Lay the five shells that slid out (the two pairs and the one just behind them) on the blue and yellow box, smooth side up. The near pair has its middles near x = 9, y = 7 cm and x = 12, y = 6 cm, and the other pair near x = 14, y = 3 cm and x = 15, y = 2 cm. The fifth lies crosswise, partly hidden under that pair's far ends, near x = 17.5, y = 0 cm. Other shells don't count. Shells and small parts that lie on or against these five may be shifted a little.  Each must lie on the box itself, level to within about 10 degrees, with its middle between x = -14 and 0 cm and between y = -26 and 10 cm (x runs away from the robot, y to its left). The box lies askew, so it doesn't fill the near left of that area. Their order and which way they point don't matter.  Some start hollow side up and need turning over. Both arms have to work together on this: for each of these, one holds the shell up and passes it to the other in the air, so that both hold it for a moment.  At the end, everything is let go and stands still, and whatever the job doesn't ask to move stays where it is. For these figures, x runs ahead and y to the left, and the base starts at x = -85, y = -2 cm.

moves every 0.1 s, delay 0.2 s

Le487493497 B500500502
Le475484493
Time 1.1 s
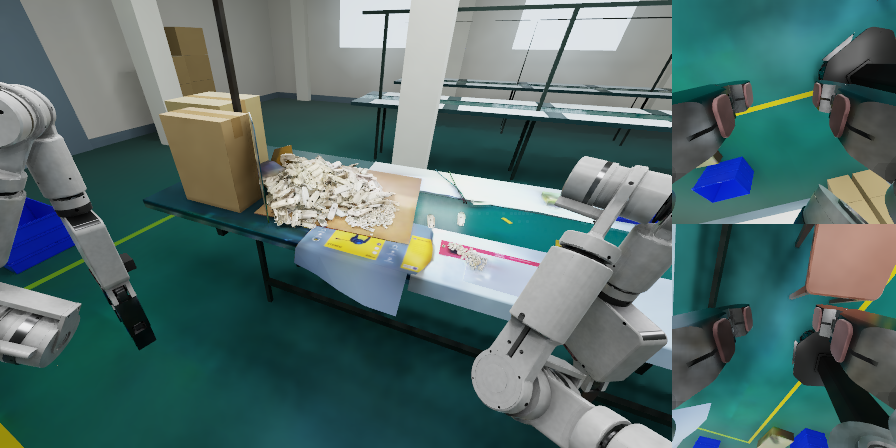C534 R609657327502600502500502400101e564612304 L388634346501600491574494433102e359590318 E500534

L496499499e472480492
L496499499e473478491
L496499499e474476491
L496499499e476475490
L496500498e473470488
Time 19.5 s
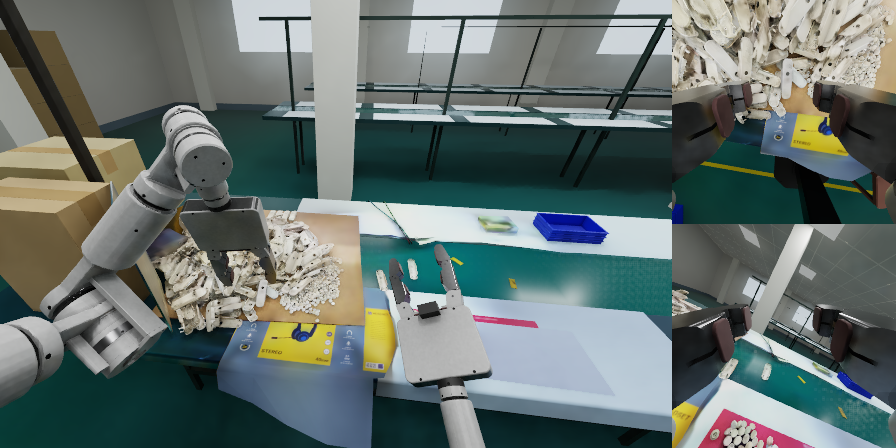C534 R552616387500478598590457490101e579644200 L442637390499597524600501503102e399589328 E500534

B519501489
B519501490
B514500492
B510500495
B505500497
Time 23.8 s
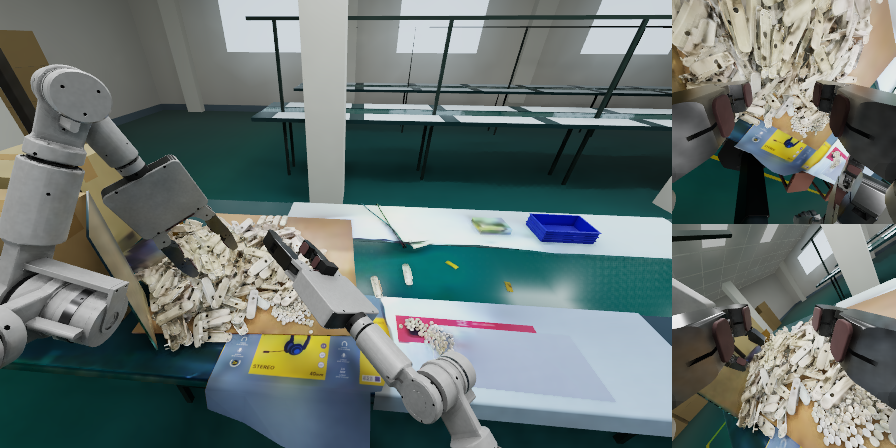C534 R467611390442497581560566545101e581653246 L418625392520596521577471556102e382587323 E500534

R460507483483491508500e500491536
R464510482483492506500e501490535
R469513483483494504500e500488534
R474514485484495503500e500487533
R479514486484496502500e501487531
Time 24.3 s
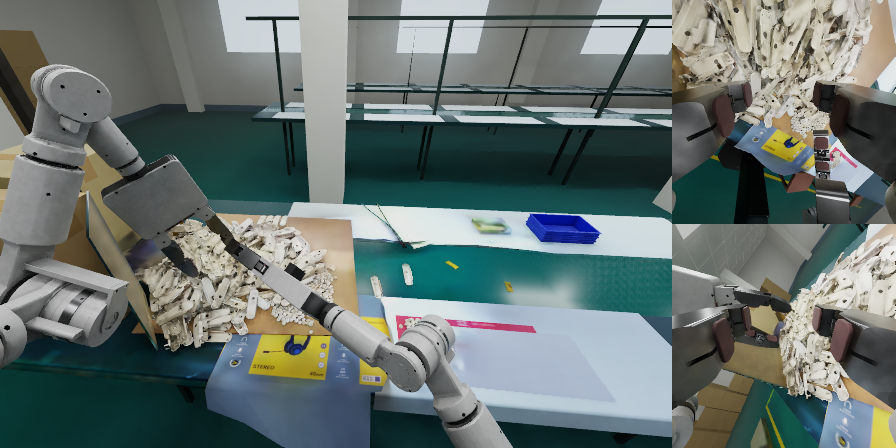C534 R445616381428512568540587527101e581649265 L418625392520596521577471556102e382587323 E500534

R485517488484498501500e500486529
R489516489486500501500e501486527
R492517491486501500500e501486525
R496517493487501499500e500485524
R499515495489502499500e501486521
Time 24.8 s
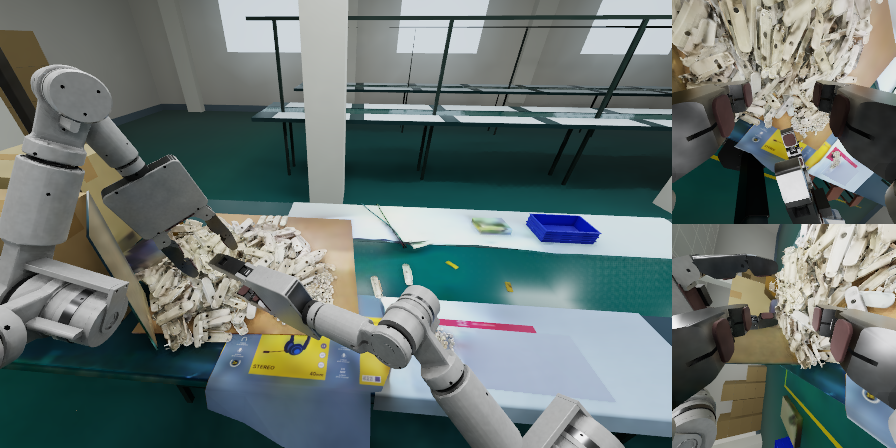C534 R435626374424529558536593500101e581642280 L418625392520596521577471556102e382587323 E500534

R501514497490503499500e501487519
R503512497491503499500e500488516
R504510498493503498500e500489514
R504509499494502499500e500490512
R503507500495502499500e501493509
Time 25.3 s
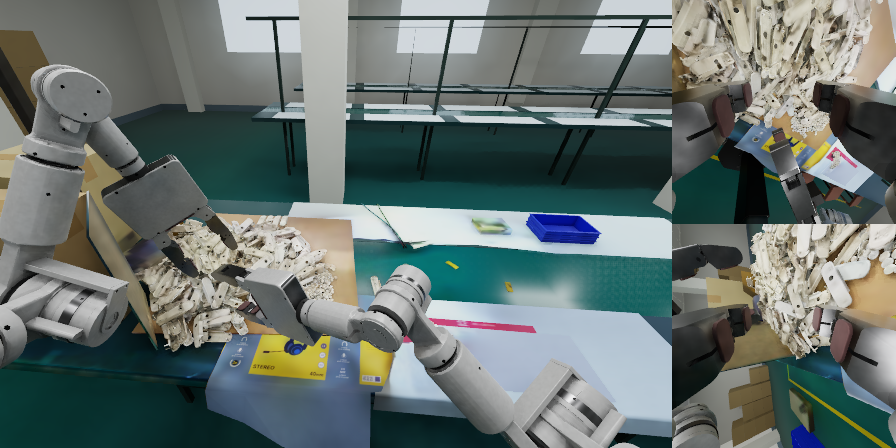C534 R436635371427542554536591478101e582636291 L418625392520596521577471556102e382587323 E500534

R503505501497502499500e499494506
R501501500e500497503
Re500499501
hold
hold
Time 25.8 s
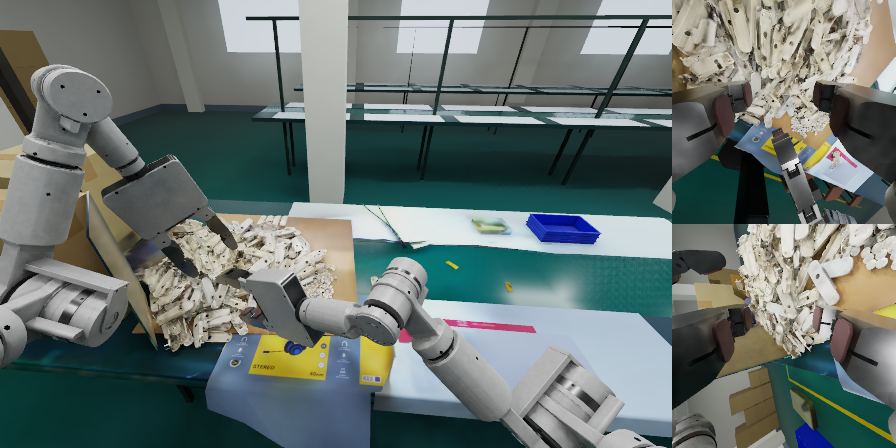C534 R437638371430547553537588472101e582632294 L418625392520596521577471556102e382587323 E500534

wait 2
R501501506
R502502512
R502502514
R501501509
R502502509499501500500
R502503511
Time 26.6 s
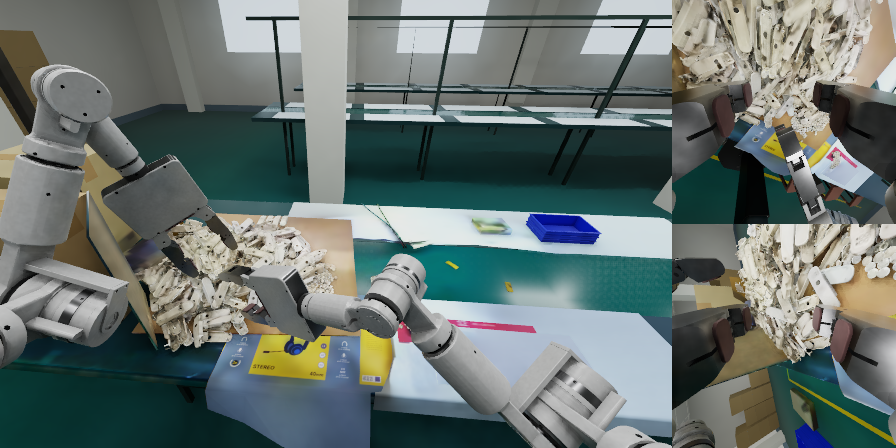C534 R437639374429547553537588471101e583632296 L418625392520596521577471556102e382587323 E500534

R502503511
R502503510
R501504509e498502497
R501505507e497503496
R501505505
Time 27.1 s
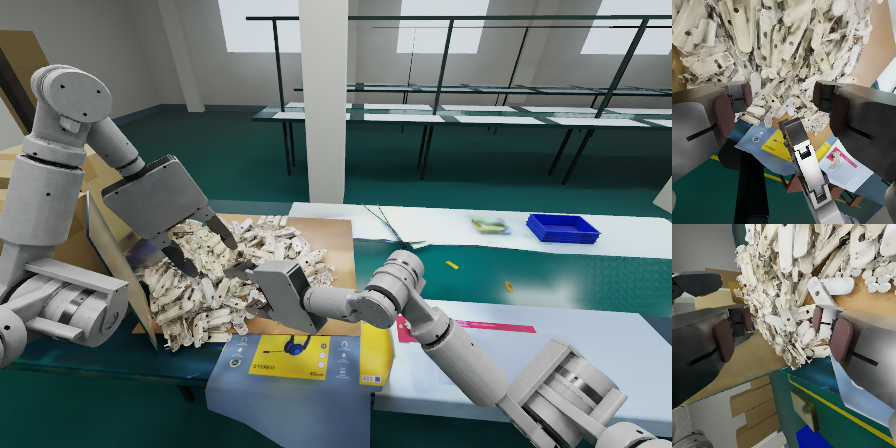C534 R438640380430547554537588471101e583631297 L418625392520596521577471556102e382587323 E500534

R501505506
R500504505
R501503503
R501503502
R500504502
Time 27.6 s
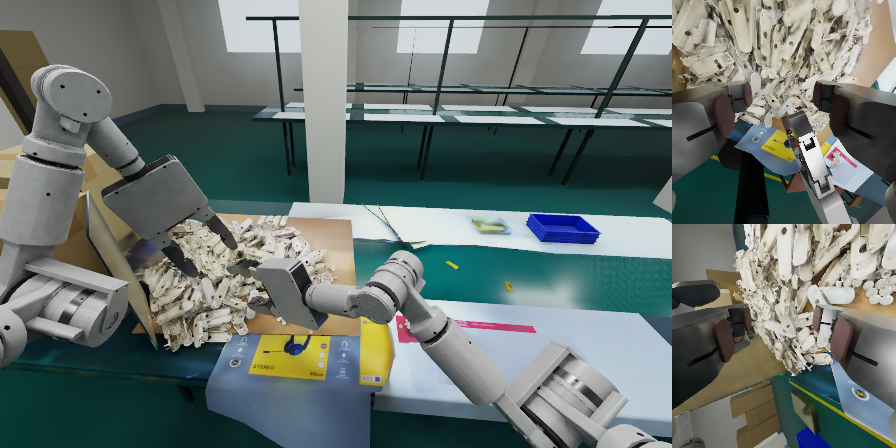C534 R439642383430547554536588470101e583631296 L418625392520596521577471556102e382587323 E500534

R500505501
R501505501
R501504501
R500504501
R500503500
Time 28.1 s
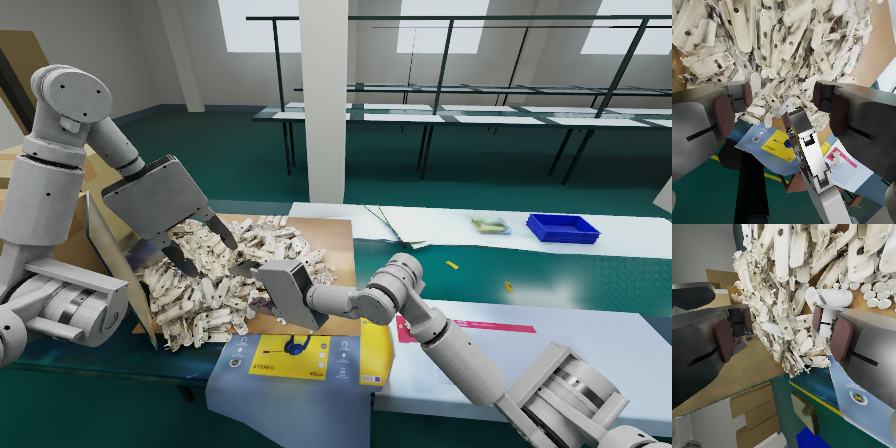C534 R439644384430547554536588471101e584632296 L418625392520596521577471556102e382587323 E500534

R500503500
R500503500
R500502500
R500502500
R500503500
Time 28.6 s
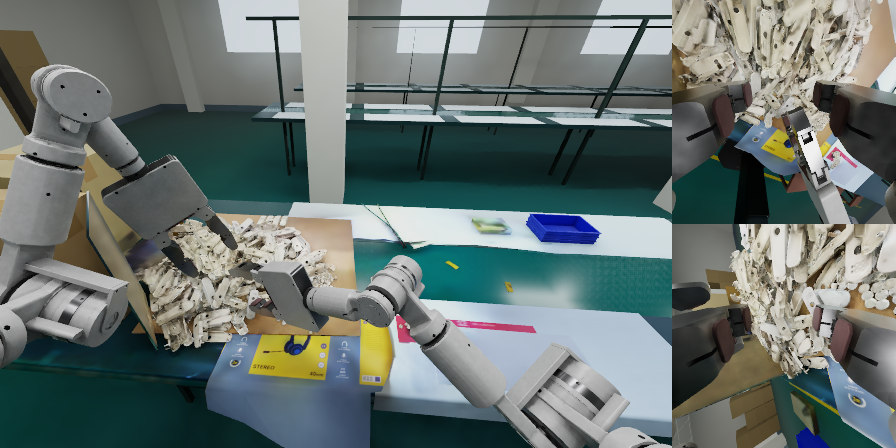C534 R439645384430547554536588471101e584632295 L418625392520596521577471556102e382587323 E500534

R500503500
R501502500
R500502500
R500502500e497502496
R500502499
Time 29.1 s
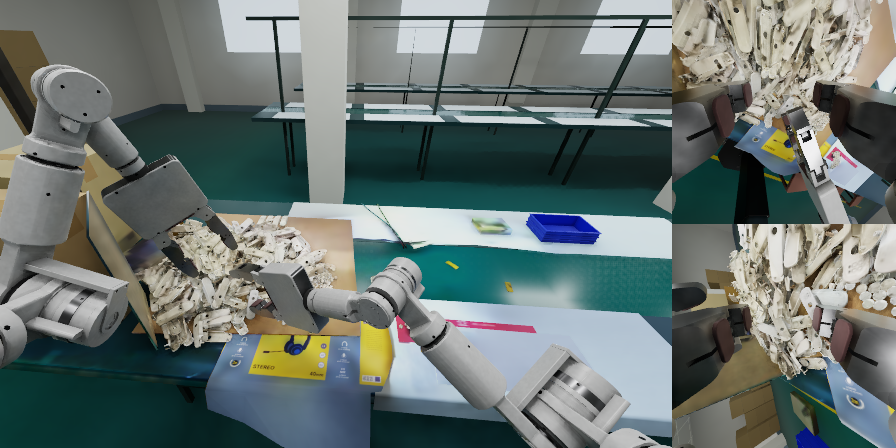C534 R439646384430547554536588471101e584633295 L418625392520596521577471556102e382587323 E500534

R500503499
R500502500
hold
hold
hold
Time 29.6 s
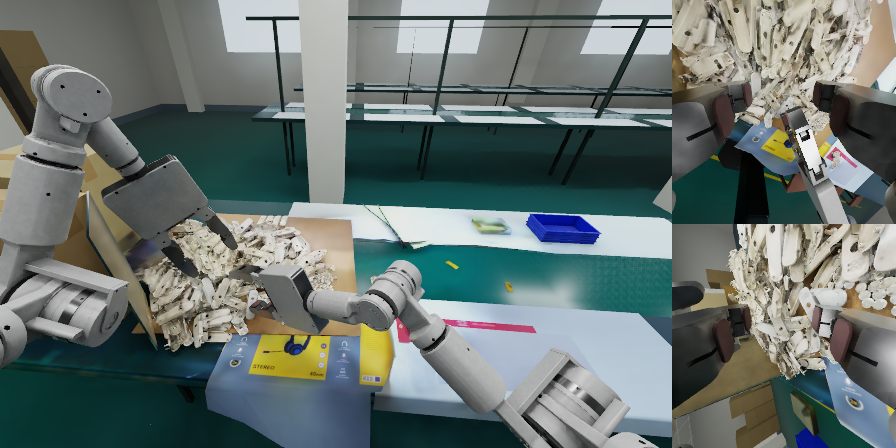C534 R439647384430546554536589471101e584634294 L418625392520596521577471556102e382587323 E500534

hold
R500502500
R500502500
R500502500
R500503500
R500503500
R500503499
hold
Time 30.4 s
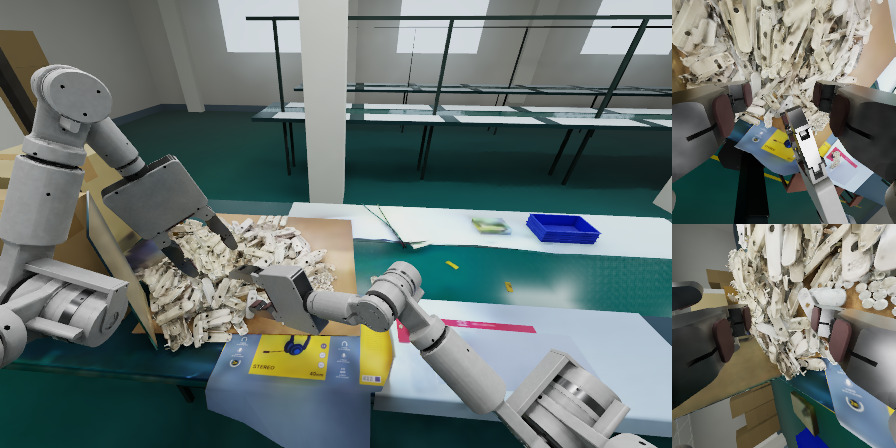C534 R438648384430546554536589471101e584634293 L418625392520596521577471556102e382587323 E500534

hold
hold
hold
R503500500500498499500
R505499500501497499500
R504499502
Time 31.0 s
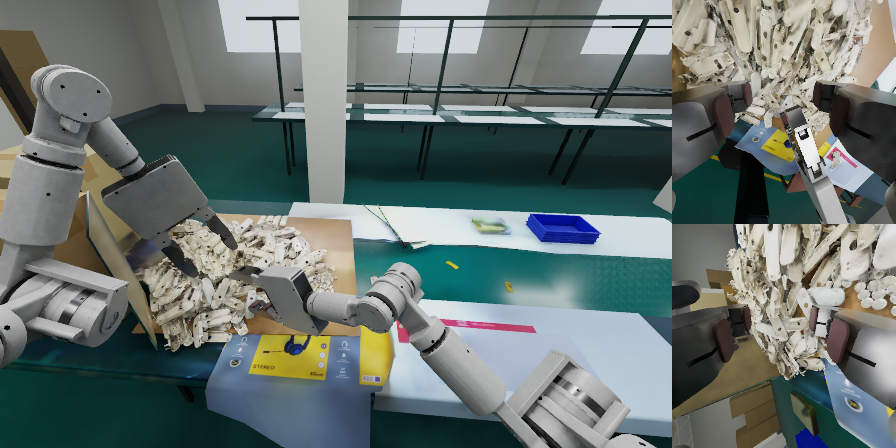C534 R439648384429546553536589471101e584634293 L418625392520596521577471556102e382587323 E500534

R503501501500499500500
R503501500
R504501501500499500500
R504500501500498500500
R504501501
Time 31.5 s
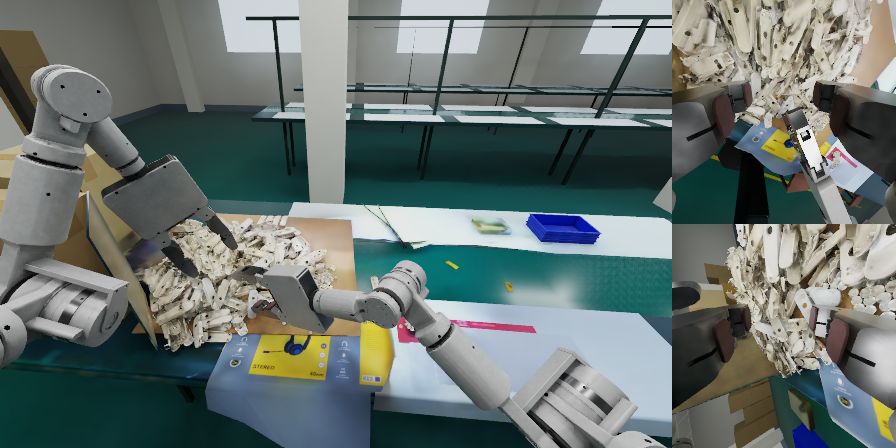C534 R440648384428546552538589473101e587634294 L418625392520596521577471556102e382587323 E500534

R503501501
R502500500500499500500
R502500499
R503500500500499500500
R502500499
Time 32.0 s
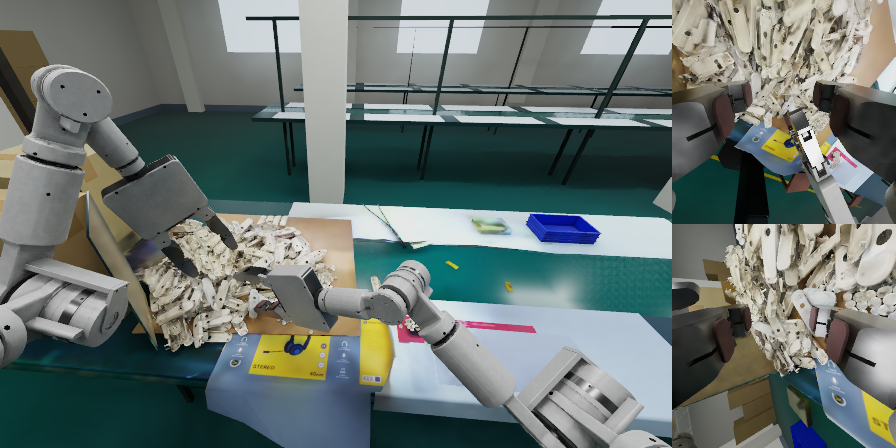C534 R442649384427547550538588473101e589634295 L418625392520596521577471556102e382587323 E500534

R502501499500499500500e500503496
R502501499e500504495
R502500499500499500500
R502500499
R502500500500499500500
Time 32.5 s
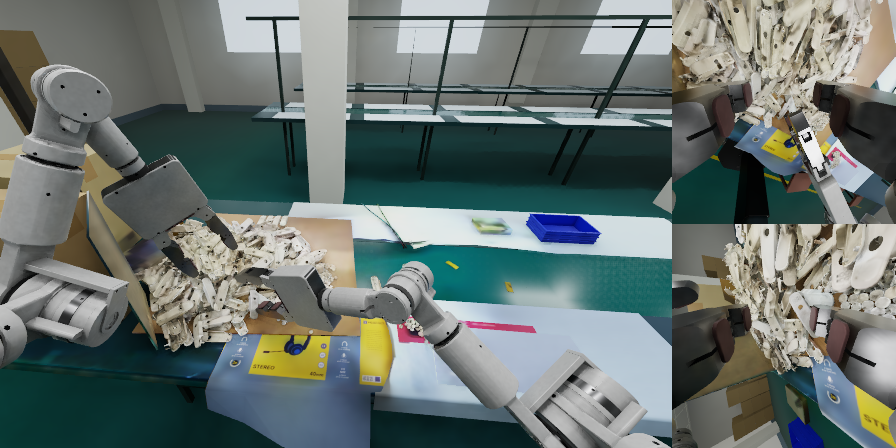C534 R443649383426547548539588475101e590635294 L418625392520596521577471556102e382587323 E500534

R502500500
R502500500
hold
hold
hold
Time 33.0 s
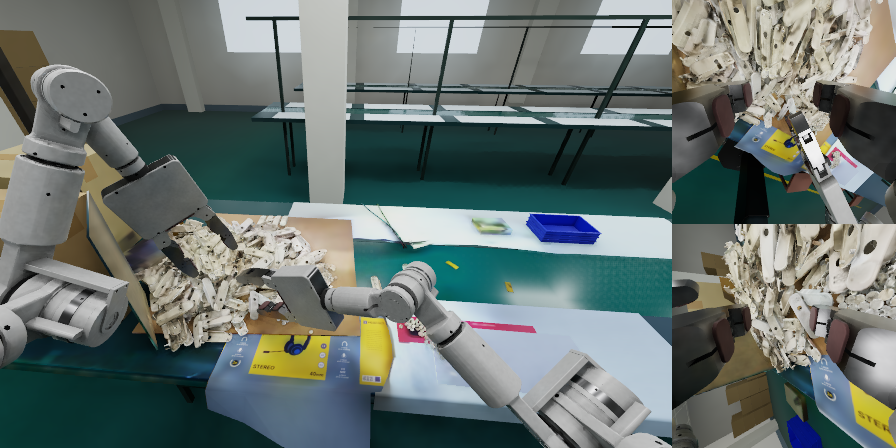C534 R444649383425547547540588475101e591635294 L418625392520596521577471556102e382587323 E500534

hold
R500496500
R500493500
R499489499
R498487499
R498490499
R496491497
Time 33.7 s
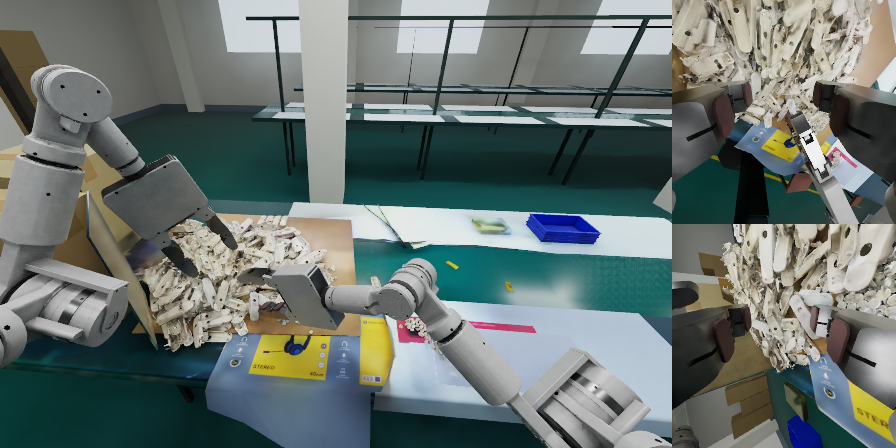C534 R444648383426548547540588474101e591634295 L418625392520596521577471556102e382587323 E500534

R494489495
R492488494e489500497
R495492496e491501496
R497496498
hold
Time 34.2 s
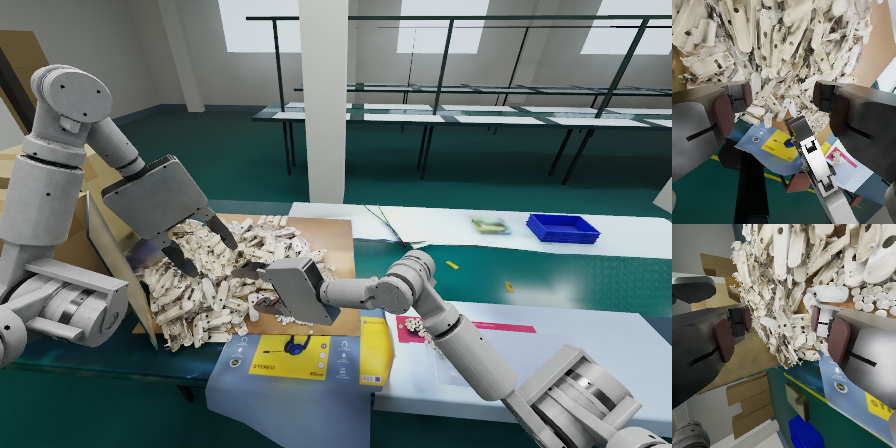C534 R442642381426548548540588474101e588632296 L418625392520596521577471556102e382587323 E500534

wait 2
R498501502500498500500
R495502503500497501500
R494504504
R495505504500498500500
R495507503
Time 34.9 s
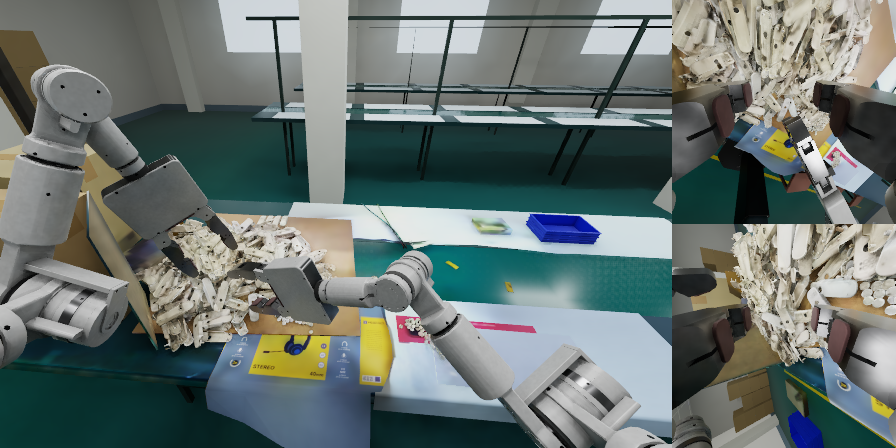C534 R440643381424547545540588475101e587632296 L418625392520596521577471556102e382587323 E500534

R496508503499498500500
R497509501
R499509502e497505493
R499507500e497506493
R499505499
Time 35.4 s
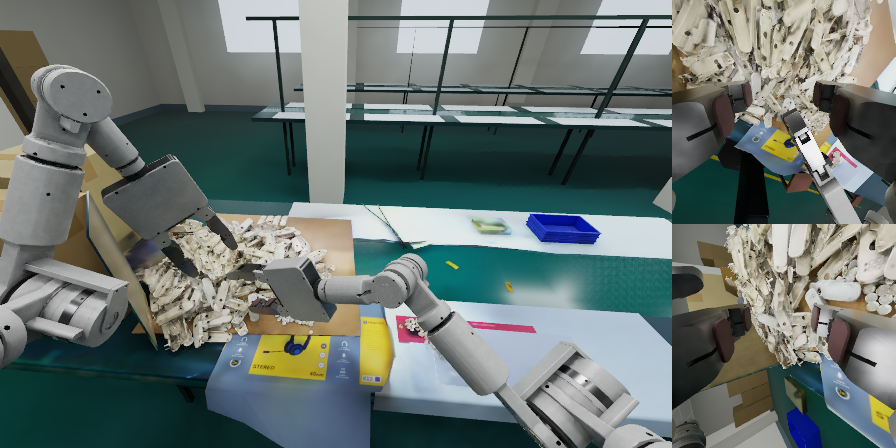C534 R438646383423547543541588476101e587632296 L418625392520596521577471556102e382587323 E500534

R500504500
R500505500
R500505500
R500505500
R501503497
